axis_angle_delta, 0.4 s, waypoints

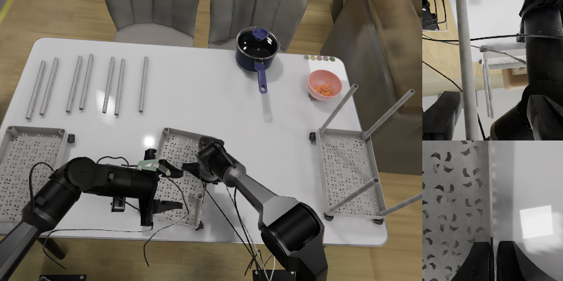R 340 -44 59, 12 -2 -99, -14 -99 0, 2. L 225 36 267, 15 -78 -61, 98 6 16, 50. Camera -3 -2 919, 48 -4 -88, 5 -100 8

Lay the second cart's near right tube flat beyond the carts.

right position: -0.4 -0.4 -0.5; rotation: -0.72 0.63 -0.30 1.4; gripper: 0.0
left position: -1.8 -1.5 -0.2; rotation: -0.43 0.90 -0.06 10.1; gripper: 5.1
